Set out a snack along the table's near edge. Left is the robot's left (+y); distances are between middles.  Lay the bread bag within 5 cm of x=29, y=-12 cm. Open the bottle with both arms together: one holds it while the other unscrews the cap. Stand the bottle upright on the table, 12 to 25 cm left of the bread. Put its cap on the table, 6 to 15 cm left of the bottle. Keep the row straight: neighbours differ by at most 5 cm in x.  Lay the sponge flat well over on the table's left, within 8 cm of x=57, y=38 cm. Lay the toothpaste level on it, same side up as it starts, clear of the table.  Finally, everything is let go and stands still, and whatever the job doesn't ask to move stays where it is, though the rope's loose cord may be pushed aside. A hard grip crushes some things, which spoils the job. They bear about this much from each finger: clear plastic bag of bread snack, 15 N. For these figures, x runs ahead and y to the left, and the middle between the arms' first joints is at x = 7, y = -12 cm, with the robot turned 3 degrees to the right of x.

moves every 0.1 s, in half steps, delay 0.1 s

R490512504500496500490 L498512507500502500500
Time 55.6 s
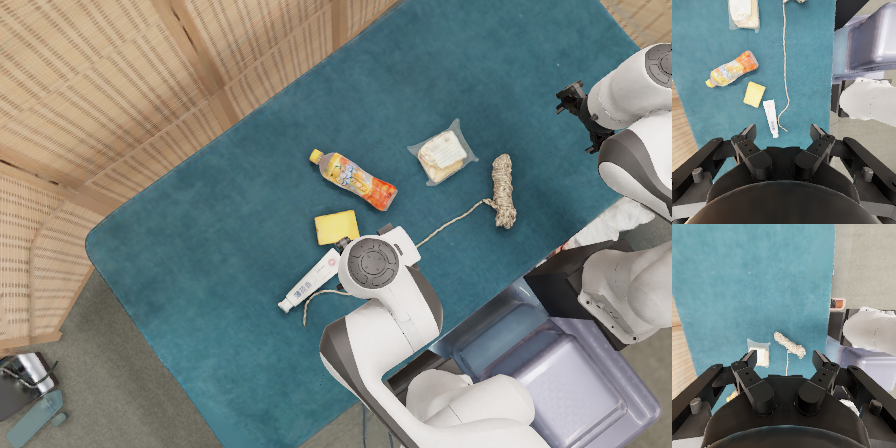C583 R620785330499600502557502418085e687702231 L518787260498600499553500415085e584702162

R480524508500492500490 L496522513500504500500
R464544515500486500493 L491544525500508500500
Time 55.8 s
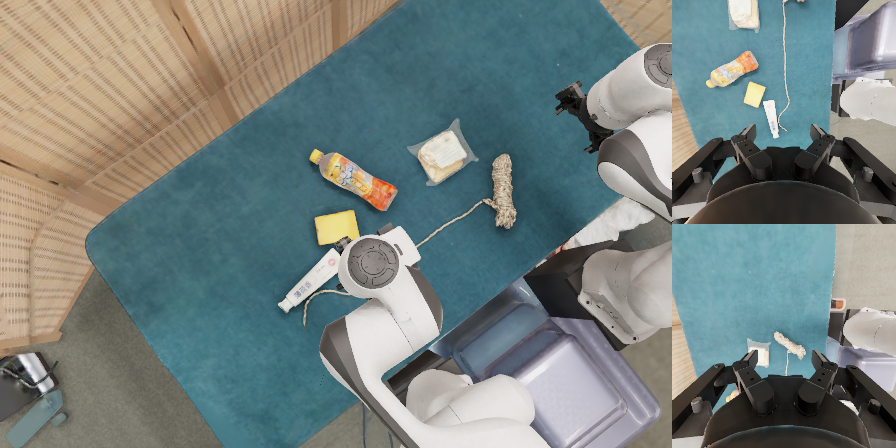C583 R619787331499600502559502419075e686701233 L517788261498600499552500415085e583701163

R457554519500482500500 L488556531500510500500
R457552519500484500500 L488554531500510500500
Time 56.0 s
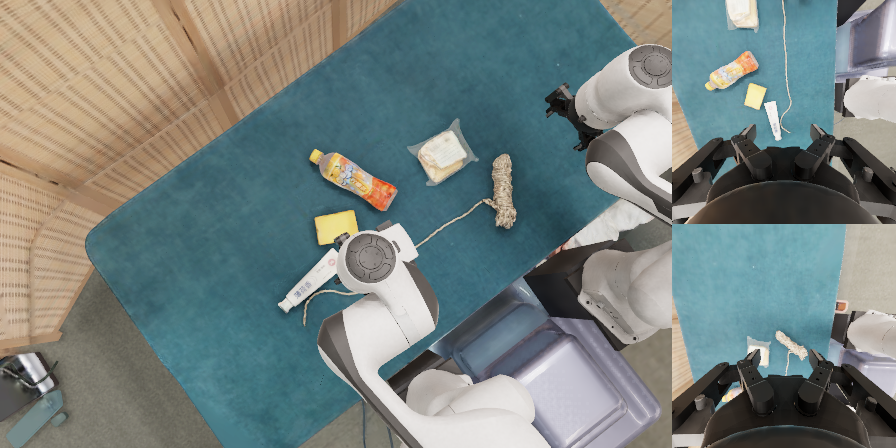C583 R616791332499600502563502422075e685700236 L517792263498600499550500413085e581700166

R459550518500484500500 L488552531500510500500
R456550518500482500500 L487552532501510499500
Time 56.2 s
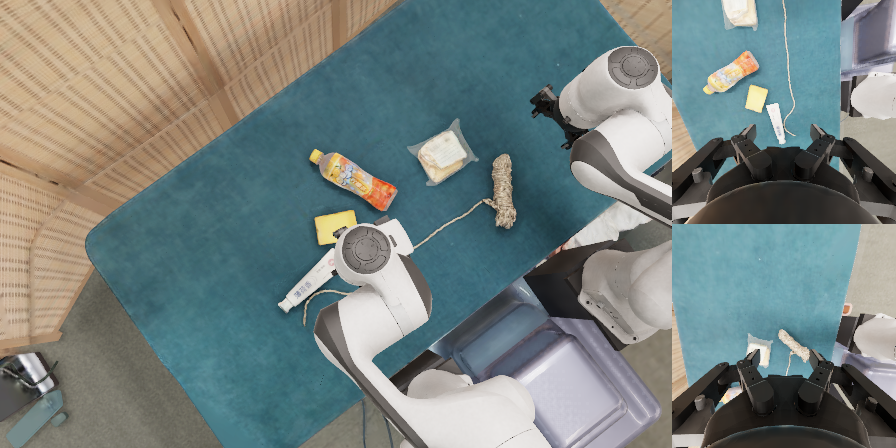C583 R611798334500600502569501427076e680697243 L515799267498600499546500411085e577698171

R454552519499482501500 L487558532500510497500
R453554520497482500500 L487560532499510499500
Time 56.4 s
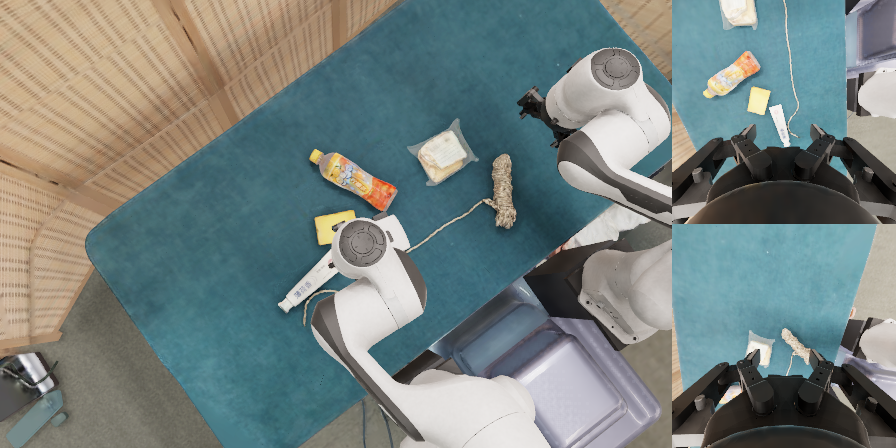C583 R607802335500600502572501431076e677696247 L514803269499600499543500410085e575696175

R454552522500482500500 L488554534500512500500
R454552519500482500500 L488552534500512500500
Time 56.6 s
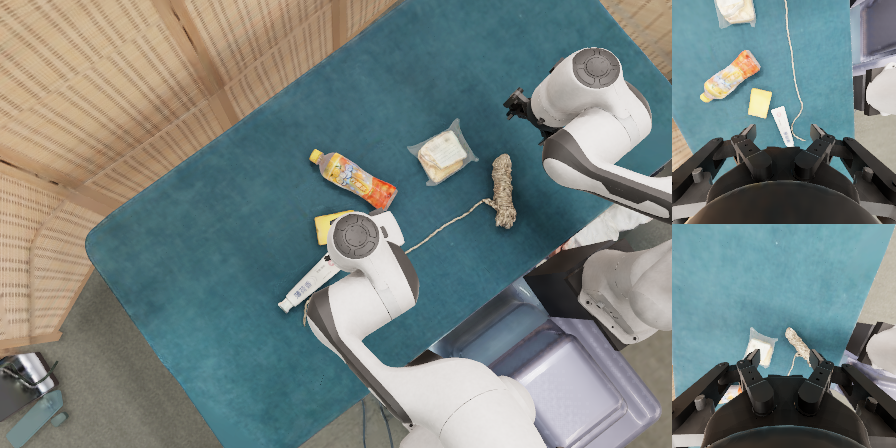C583 R602808338500600501578501437076e671694255 L513810273499600499539499408085e569695183

R456554518500482500500 L487556532501510499500
R456554520500482500500 L485558534501510499500
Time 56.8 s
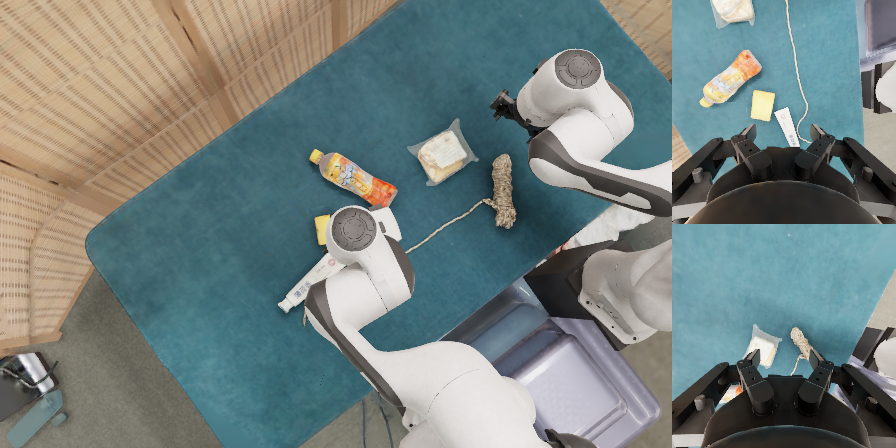C583 R598813339500600501581501441076e668694260 L512815275499600499536499407085e567694187

R454550522500482500500 L487556535501510499500
R456554520500482500500 L489556535500510500500
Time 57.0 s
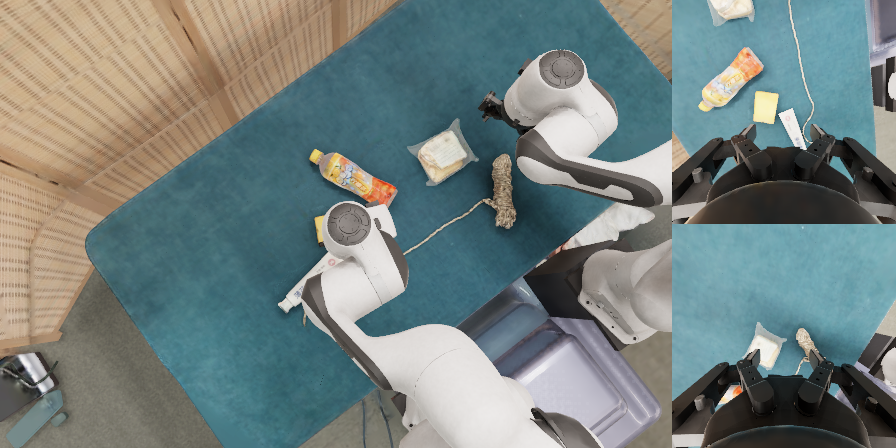C583 R594818341499600501584501446076e663694266 L511820279499600499532500405085e563694193

R456552520500482500500 L489556535500512500500
R456552520500482500500 L488558534500512500500
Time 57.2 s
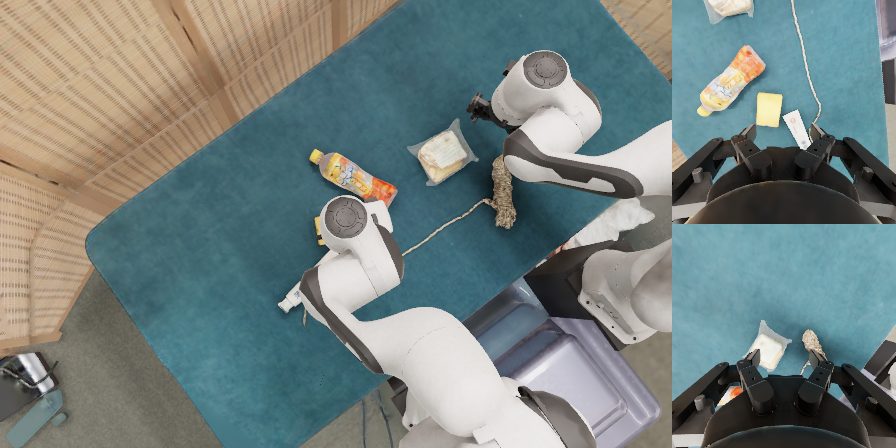C583 R589824343499600500588501452076e657695272 L510826282499600500529500404085e559695200

R456554520499482499500 L488558531500510500500
R456554520500482500500 L487558532501508499500
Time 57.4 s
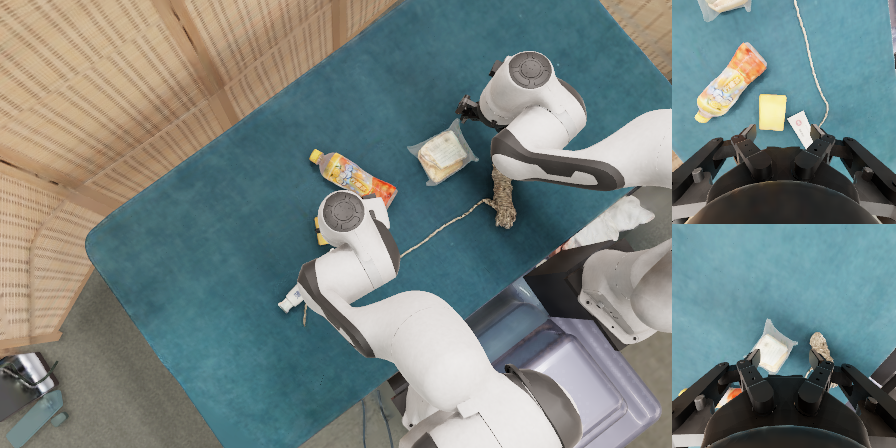C583 R584831345500600500591500460076e651698278 L508833286499600500524500403085e554696208

R456554520500482500500 L490558530501510499500
R463556516500486500500 L491560522501508499500
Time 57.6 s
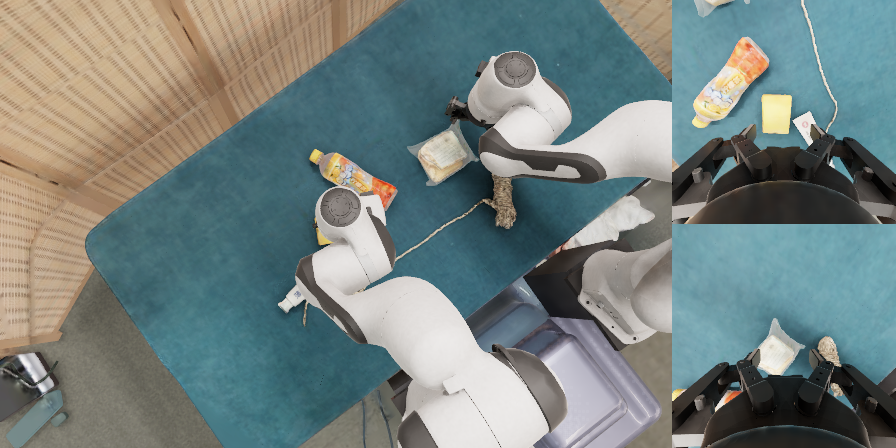C583 R581835347500600500593500464076e647700282 L508838288499600500521500402085e551698213

R473552512501490499500 L495556515
R480546511501492499500 L497546511500502500500
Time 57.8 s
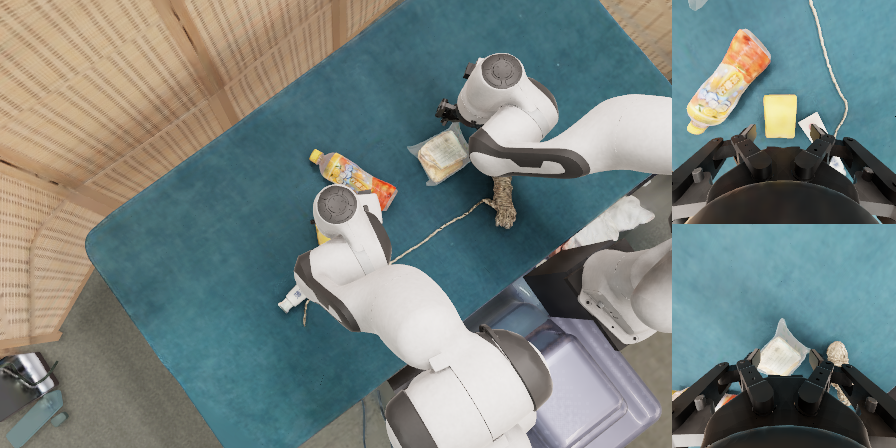C583 R577840348500600499595500468076e642702287 L507844290500600500519500402085e548700218

R483538508500492500500 L497538511
R487522507 L497524508
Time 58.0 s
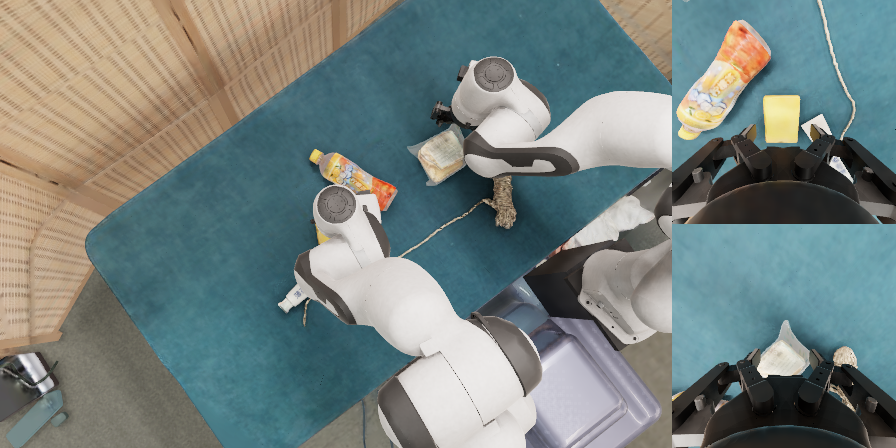C583 R576845349500600500596500471076e639705290 L507848291500600500519500402085e546702222

R493520504 L499520504
R497518500 L500518503
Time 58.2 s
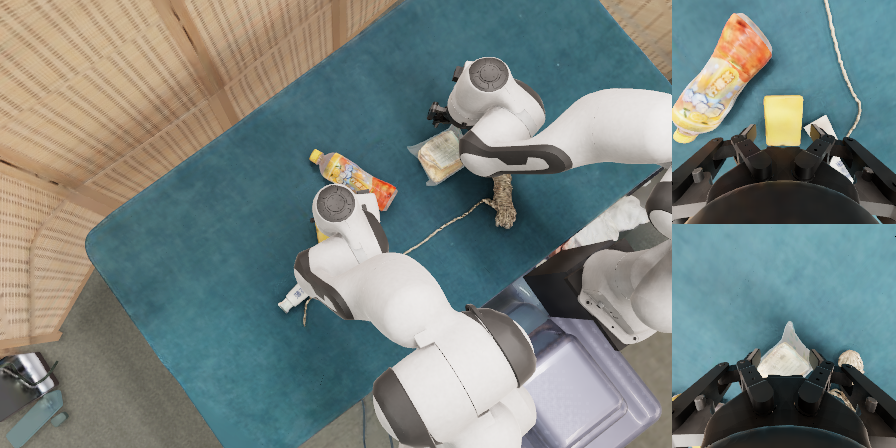C583 R575847349500600500596500472076e637706292 L506850291500600500518500402085e545703224

R497522500 L500518500
R499520501 L500518503
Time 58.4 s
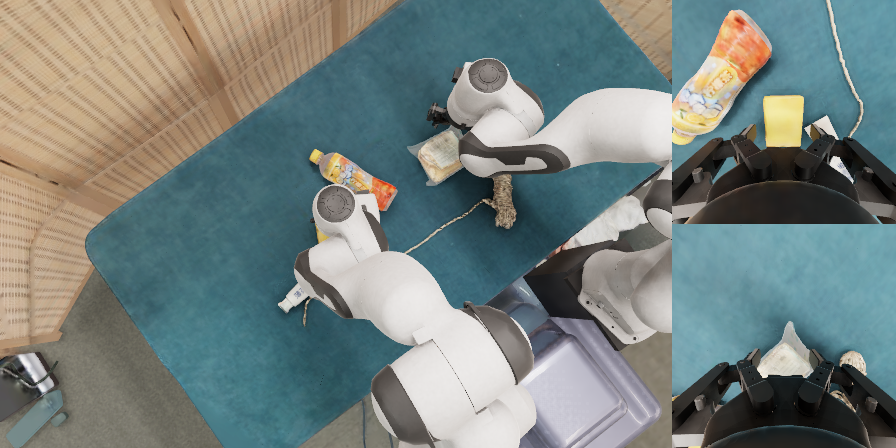C583 R575849349500600499596500472076e637707293 L506852291500600500518500402085e544704225

R497516503 L500514503500502500500
R497514503 L500514503
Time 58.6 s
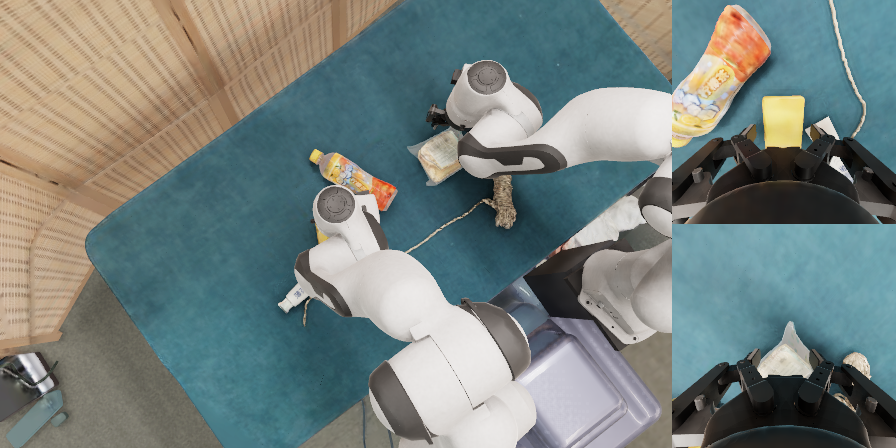C583 R574851349500600499596500472076e636708294 L506853291500600500518500402085e544704226

R497516503 L500516500
R499512501 L499514501
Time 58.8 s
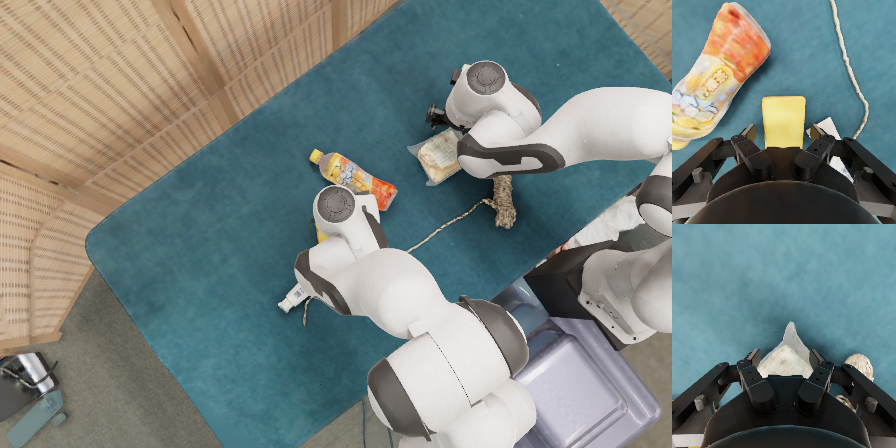C583 R574853349500600499596500472076e635708294 L506855291500600500518500402085e543705227

R499506501 L499508501
hold
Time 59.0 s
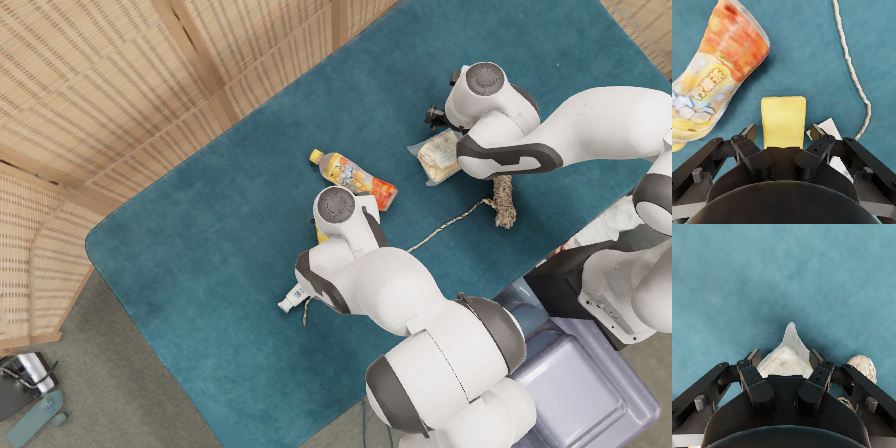C583 R574853349500600499596500472076e635709295 L506856292500600500518500402085e543705228

hold
hold
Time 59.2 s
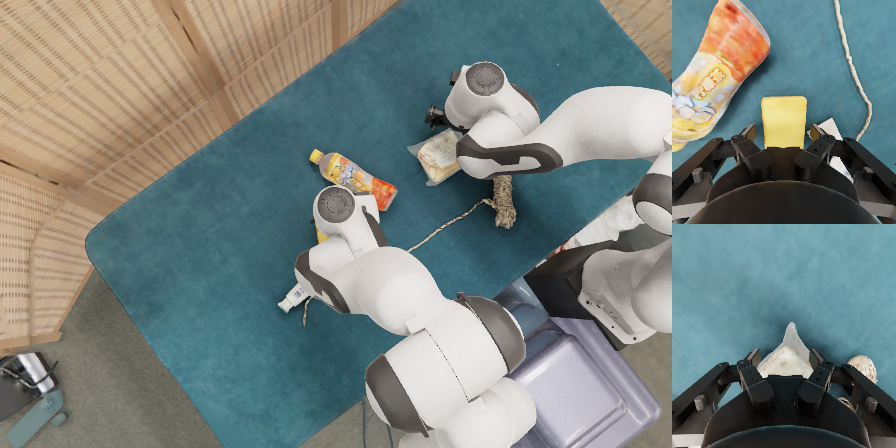C583 R574853349500600499596500472076e635709295 L506856292500600500518500402085e543706228

hold
R500506500 L501522499500498500460
R500510500 L503540500500496500460
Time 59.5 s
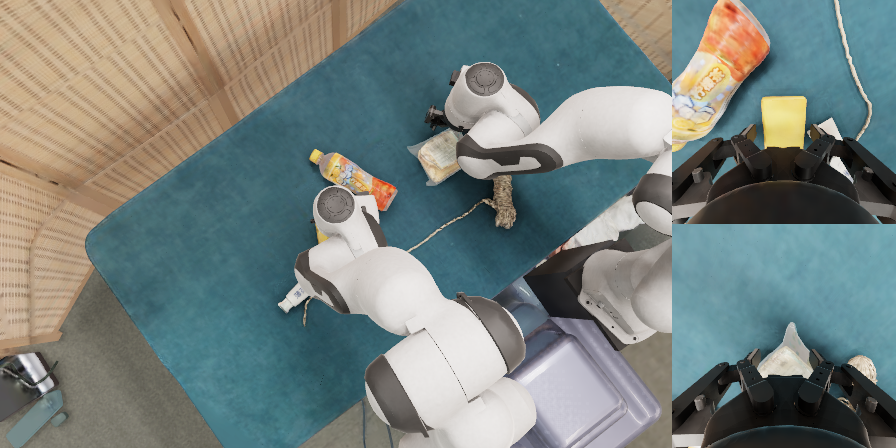C583 R574853349500600499596500472076e635709295 L506856291500600500518500402083e542706228

R500522500 L503534500500498500460
R499528501 L500512503500500500460
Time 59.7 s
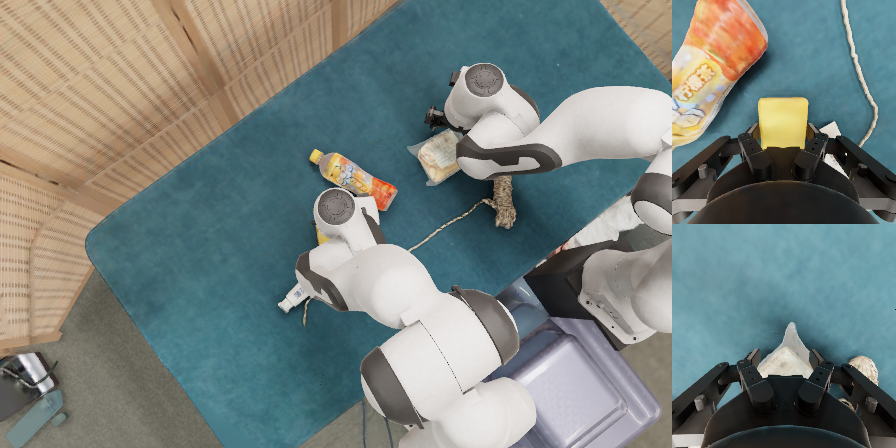C583 R574855349500600499596500472076e634710296 L507862291500600500519500402063e541708231

R499526501 L500492503500500500460
R500516503 L500496500500500500460
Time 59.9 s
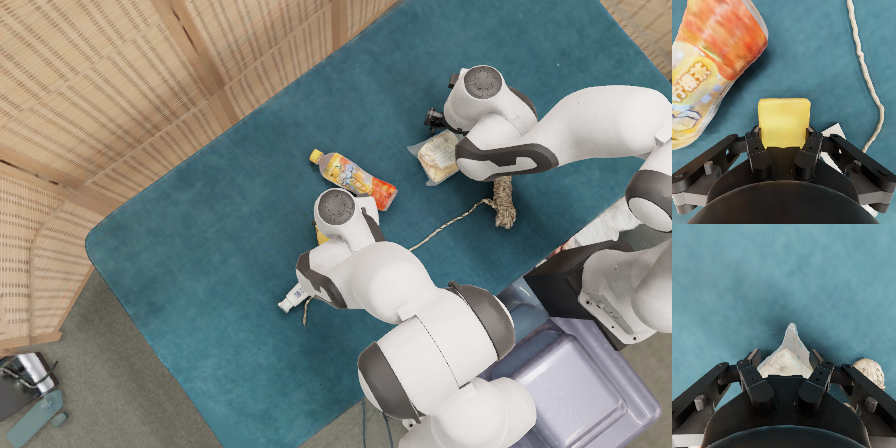C583 R574858349500600499596500472076e633711297 L506861292500600500519500402058e541708232

R499504499 L501484499500500500460
R499500496 L501468499500500500460
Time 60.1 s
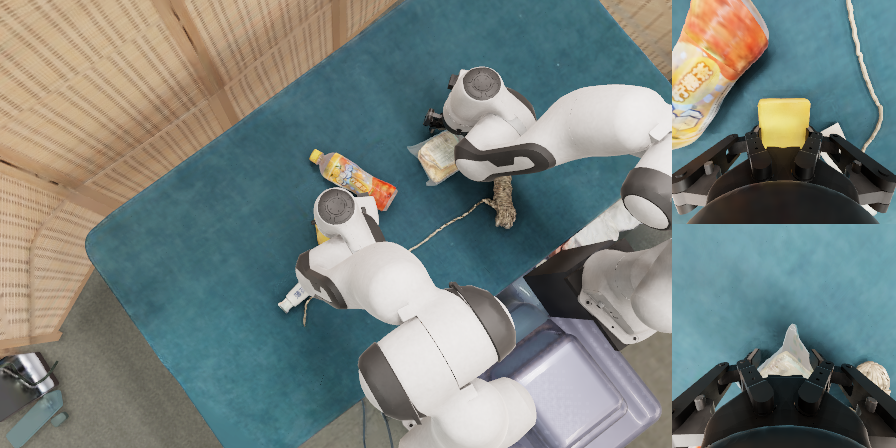C583 R574859349500600499596500472076e632712297 L506861292500600500519500402058e541708231

R495500486 L499440496
R495500480 L495428491499498499490
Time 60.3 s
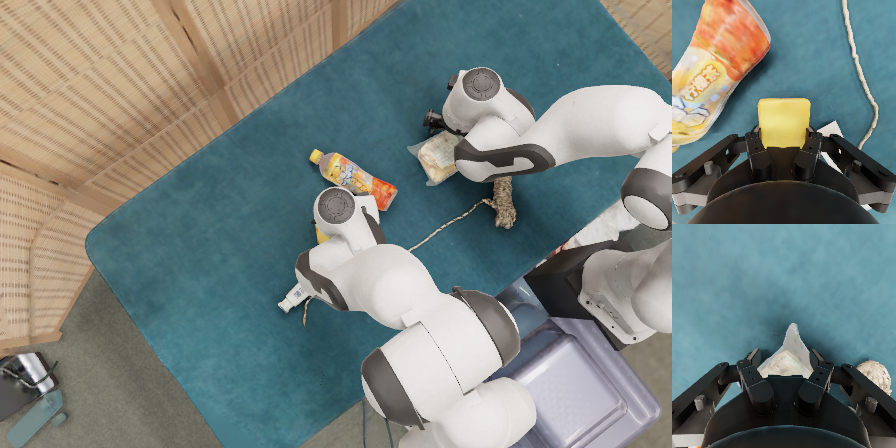C583 R574859349500600499596500472076e632712297 L506857292500600500519500402058e542706229

R493500479 L492430491
R489498466 L474452478500492500490
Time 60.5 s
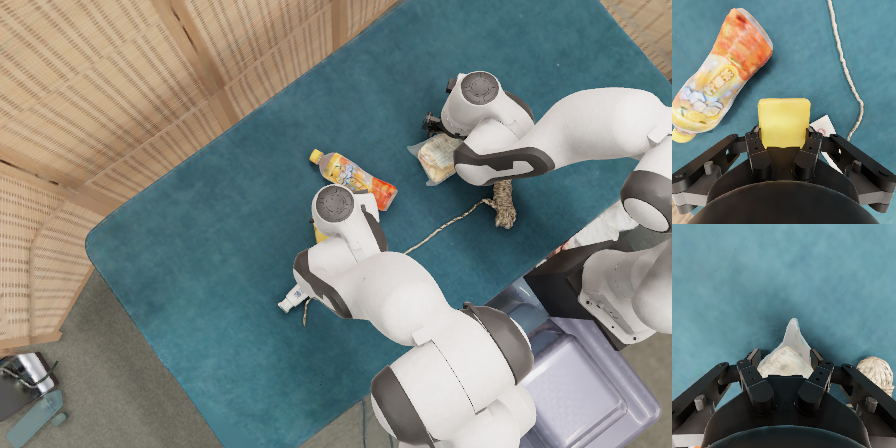C583 R573859347500600499596500472076e631711297 L505849291500600500519500402058e545703223

R487498452 L457468469500486500490
R484498443 L447476462500486500490
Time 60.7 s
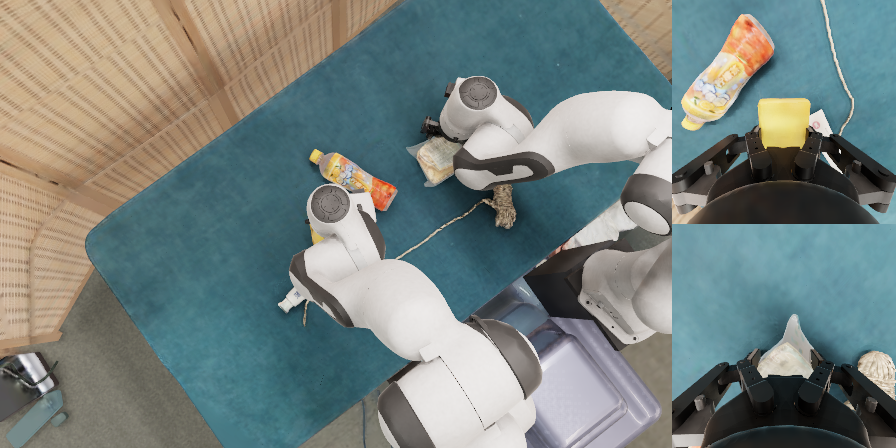C583 R572859342500600499596500472076e631711295 L501844288500600500525500403058e546701219

R487498446500502500500 L447482465499488499490
R491500450 L448492466500486500490
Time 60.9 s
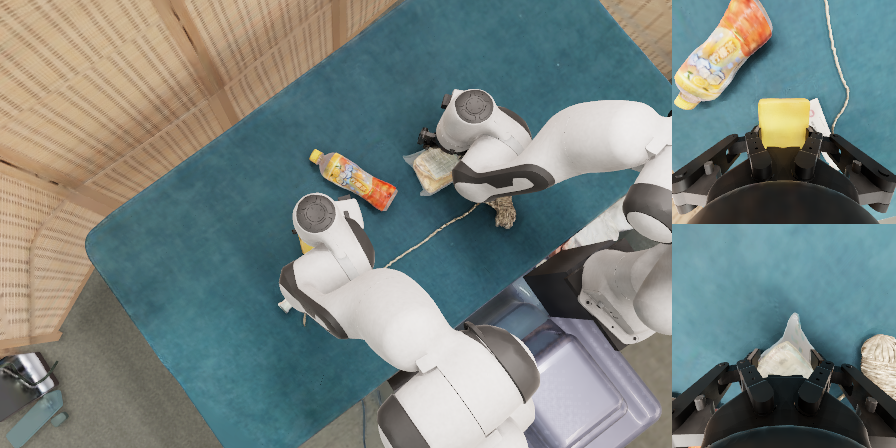C583 R570859337500600499596500472076e631710293 L496843285500600500528500404058e546700217

R491500447 L444502462500484500490
R493498440500502500500 L440502461501484499490
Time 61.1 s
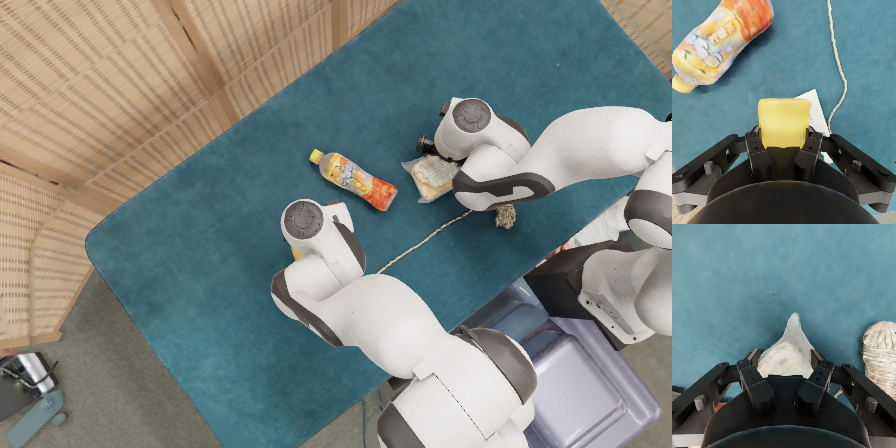C583 R569859332500600499596499472076e630709291 L491842281500600500533500406058e545700216

R498498441 L441500465501486499490
R502498445 L441500465500486500490
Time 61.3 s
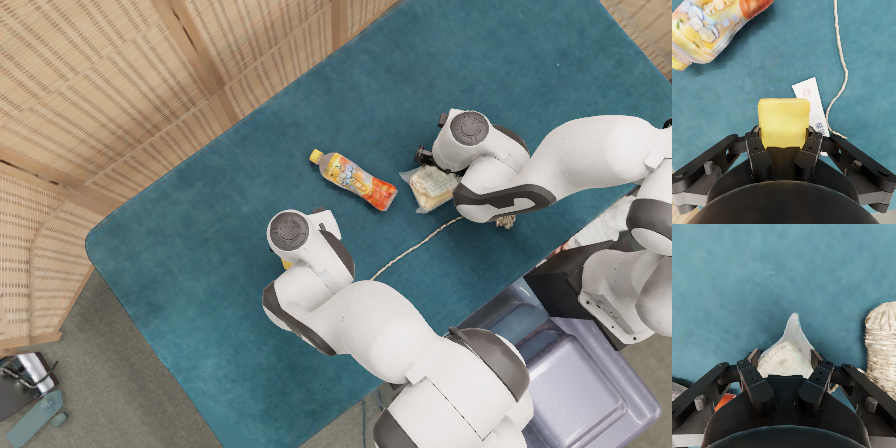C583 R568859326501600499596499471076e630708289 L485842277500600500539500408058e543700215

R507500444501502501500 L443502464499486499490
R510498444 L443502464499486499490
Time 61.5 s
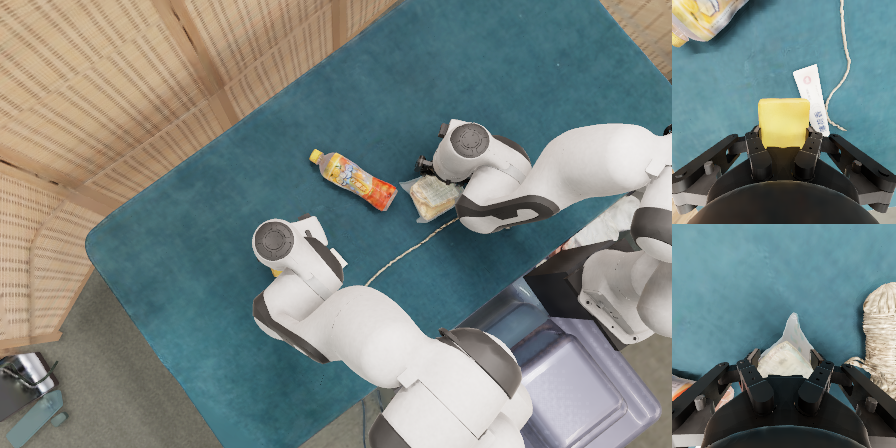C583 R569859320500600499596499470076e630707286 L478842273500600500544500410058e541701215

R512498444 L440500463500486500490
R515498447 L440500463500484500490
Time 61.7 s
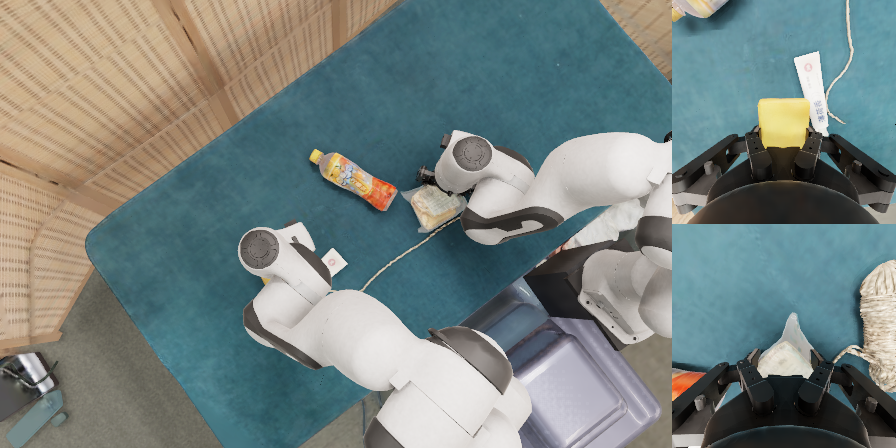C583 R569859314500600500595500470076e631706284 L472842269500600500548500412058e539701215

R517500448 L443502464501484499490
R519500445 L441502465501486499490
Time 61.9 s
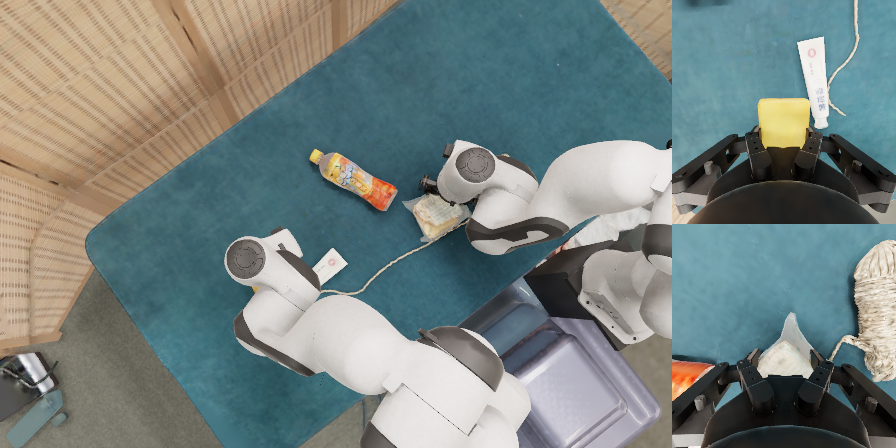C583 R571859309500600500595500470076e632705282 L466842265500600500554500416058e537702215

R521498444 L441506465500486500490
R522498445 L441508465499484499490
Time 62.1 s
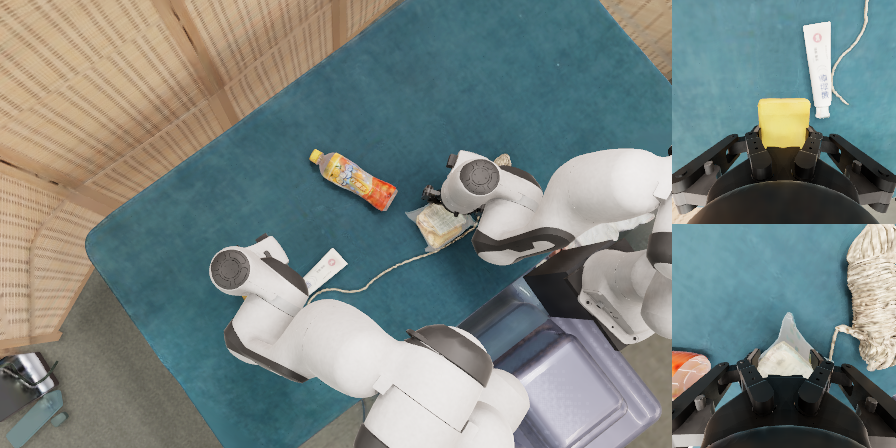C583 R573859304500600500595500470076e632704280 L460843261500600500558500419058e535703215

R522498448 L444512468499486499490
R521498449 L457530475501490499490
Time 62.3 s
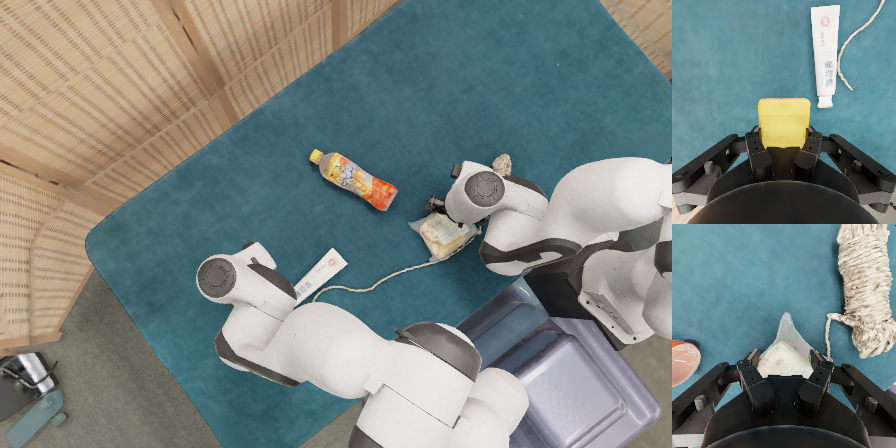C583 R575859298500600500595500470076e633703277 L454844257500600499563500422058e532705216

R519498454 L472546485501494499490
R516498459 L482550493500494500490
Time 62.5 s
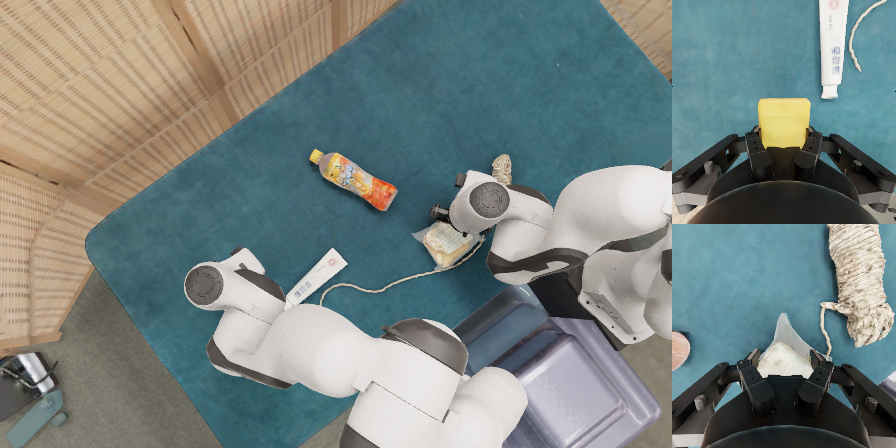C583 R577859293500600500595500470076e634702275 L450847254500600500565499424058e528707217

R515500469500498500500 L483538497
R509500483 L487516498
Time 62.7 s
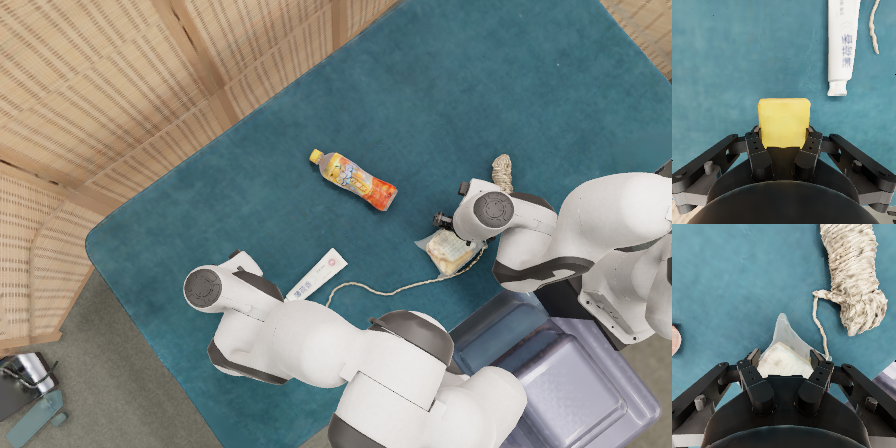C583 R578859289500600500595500470076e635702274 L448852253500600499566499425058e525709219

R506498486 L496516499
R506498486 L499520501
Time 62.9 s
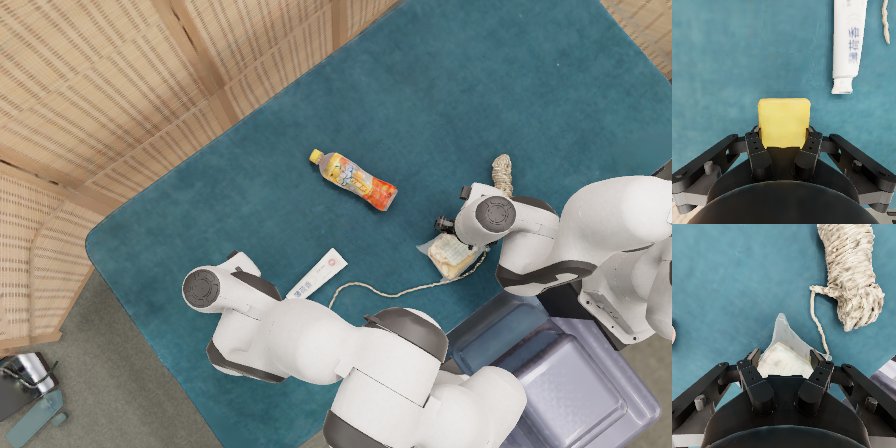C583 R579859288500600500596500471076e636701273 L447854253500600499567499425058e524711220

R507498482 L500522503
R507500485 L497518503
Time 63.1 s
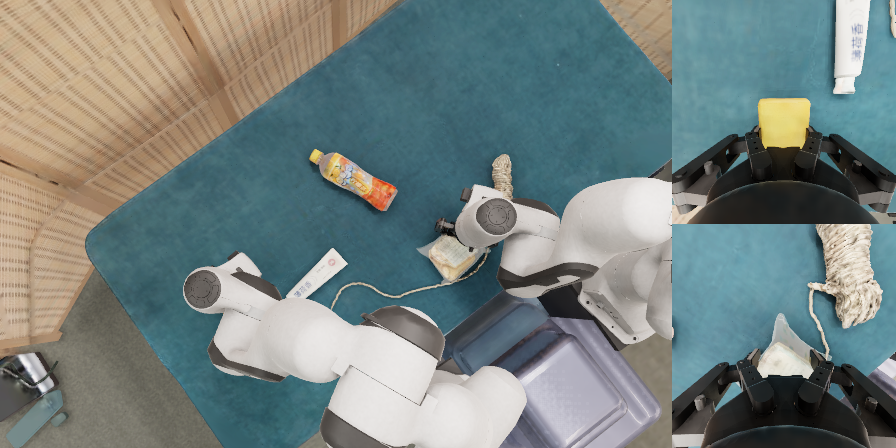C583 R580859286500600500596500471076e636701273 L448856253500600499567499425058e523711221

R506500489 L496512501
R504500490 L499514501
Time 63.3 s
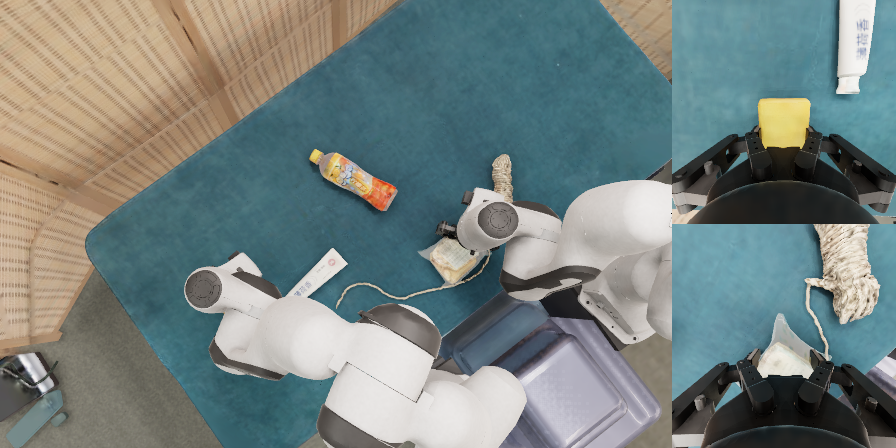C583 R580859285500600500596500471076e636701272 L447858253500600499567499425058e521713222

R504498487 L500516503
R504498490 L500512503
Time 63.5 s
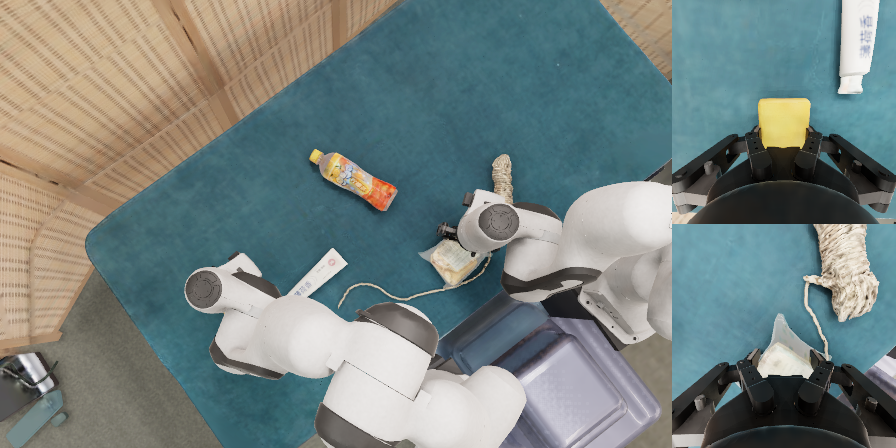C583 R580859284500600500596500471076e636701272 L447859253500600499567499425058e521713222

R503498494 L497504503
hold
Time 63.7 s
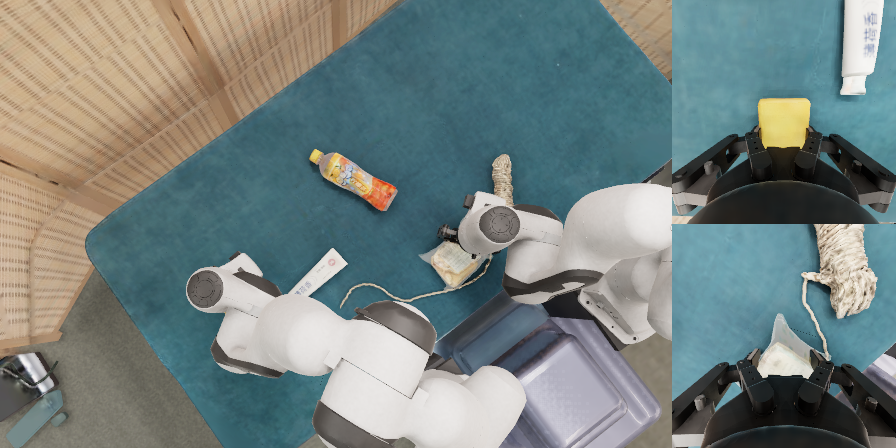C583 R581859283500600500596500471076e636701271 L448860253500600499567499425058e520714222

hold
hold
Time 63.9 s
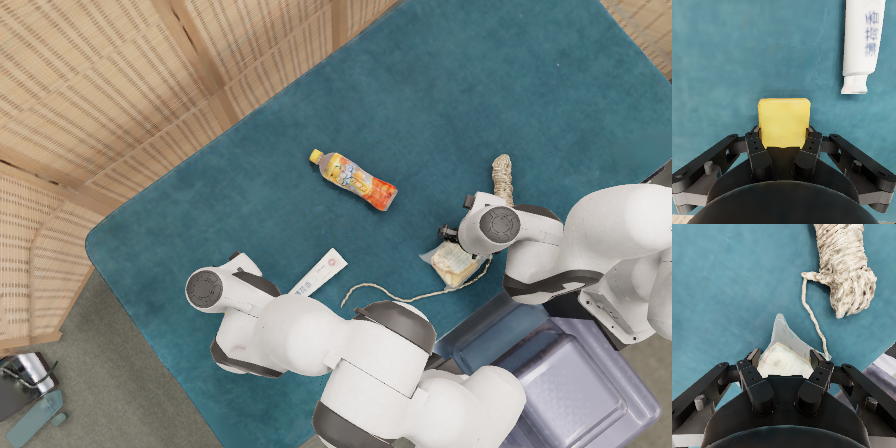C583 R581859283500600500596500471076e637701271 L447860253500600499567499425058e520714222

hold
R501484499500498500510 L500500500501498499527
R501466499500498500510 L500500500500498500527
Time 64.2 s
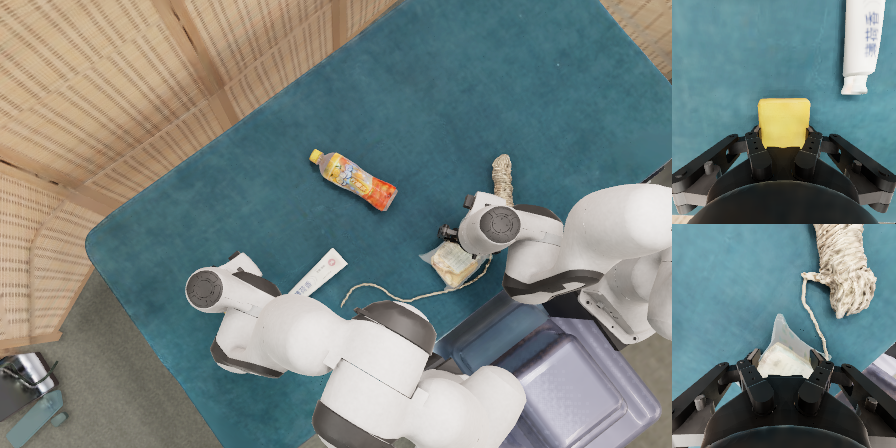C583 R581859283500600500596500471077e637700271 L447860253500600499567499426058e520714222

R493442504499496499507 L500500500500500500527
R486432508497492497500 L500500500500500500520
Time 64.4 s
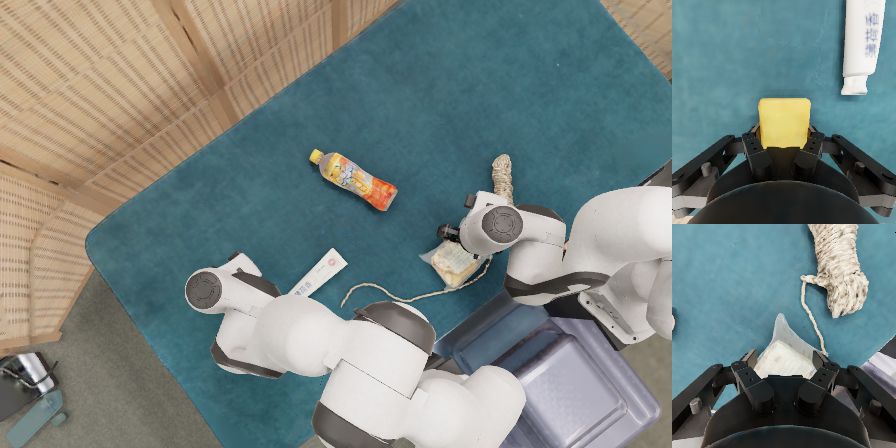C583 R581854283500600500596500472085e642699269 L447860253501600500567499426069e520714222

R483438508496490499500 L499500499500500500511
R467460518494482497500 L499494499
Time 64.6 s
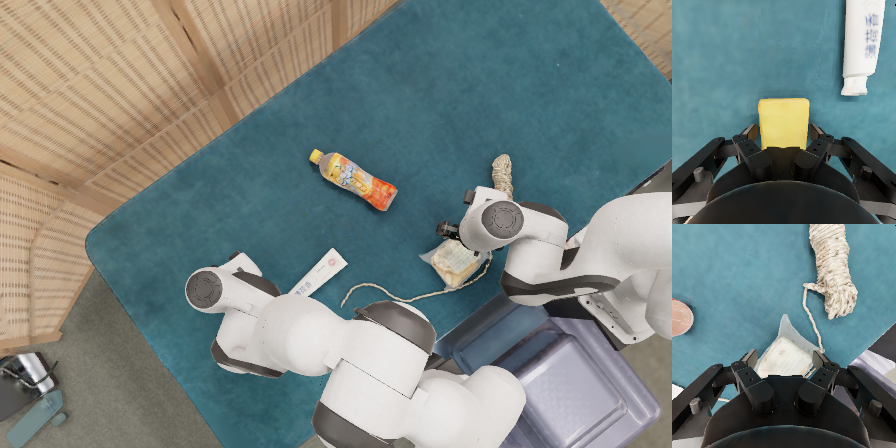C583 R578845284500600499597499476085e649696266 L447860253500600500567499426085e520714222

R451480527492472497500 L500486500
R454494527493480496500 L503486500
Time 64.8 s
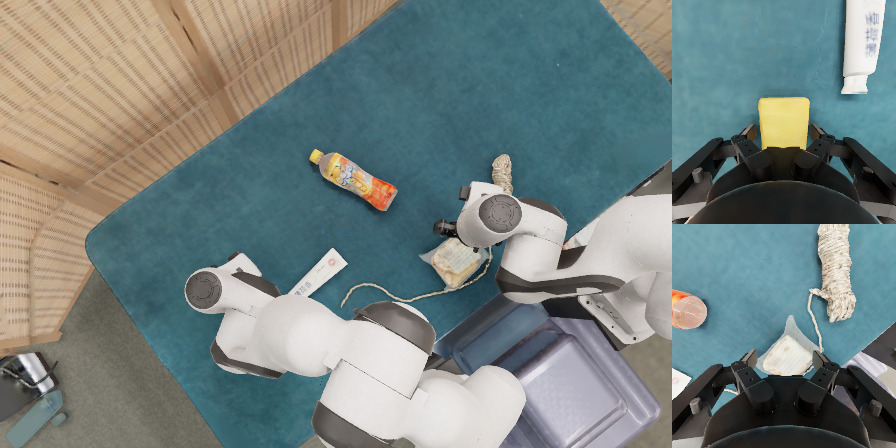C583 R574843287501600497599498486085e649696266 L447859253500600500567500426085e520713222

R454498527492478497500 L503470497
R451496525492470497500 L503458497
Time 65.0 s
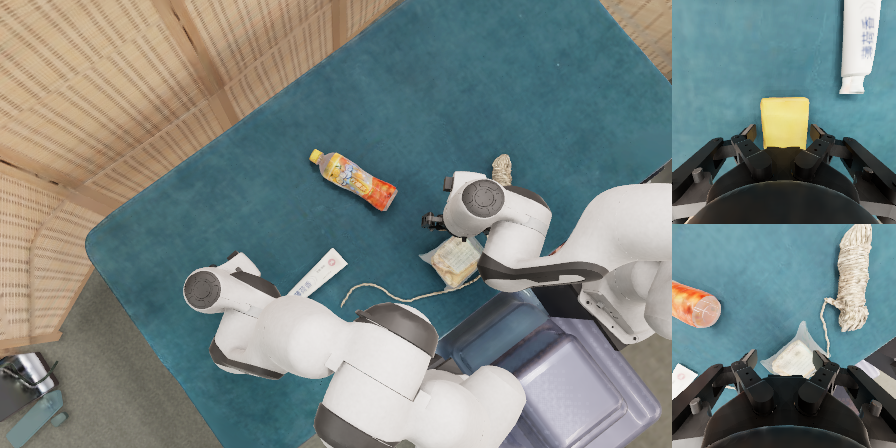C583 R570843289503600495600497494085e645697268 L447857253500600500567500426085e522712221

R457496522493480498500 L501462499
R454498527493478496500 L510456499
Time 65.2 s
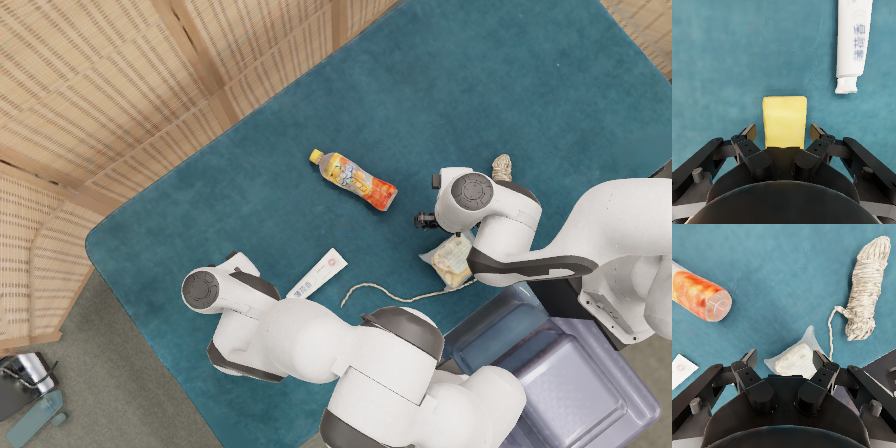C583 R564842293504600493600496502085e642698270 L447852254500600500567500426085e524710220

R454498525493470496500 L518452499
R456496520494480497500 L517456500
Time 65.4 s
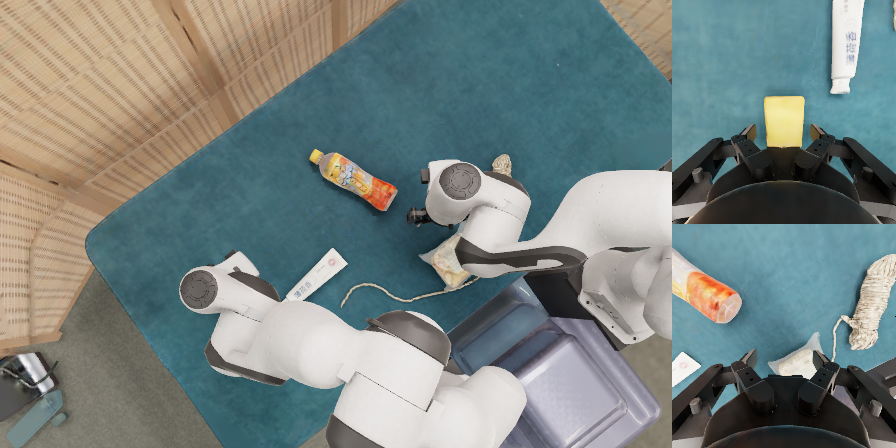C583 R562842294505600492599496510085e640700272 L447850254500600500567500426085e526709218

R453496529492480497500 L534466501
R454498527492470497500 L551484498
